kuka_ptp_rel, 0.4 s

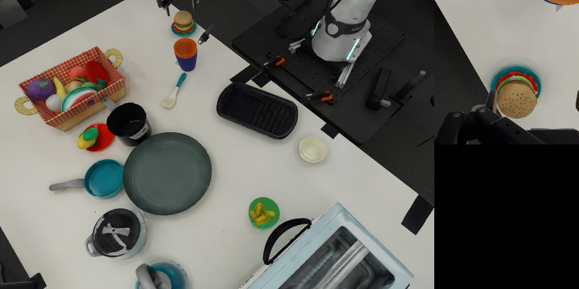R joints -16 16 -33 -136 9 154 56, 321 -417 124, -3 -11 -99, 93 -37 2, 88. Camera 786 289 769, -30 -34 -89, -75 66 0

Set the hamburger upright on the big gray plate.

PTP_REL {A1 0.47, A2 2.49, A3 -2.50, A4 1.07, A5 0.11, A6 0.43, A7 5.79}
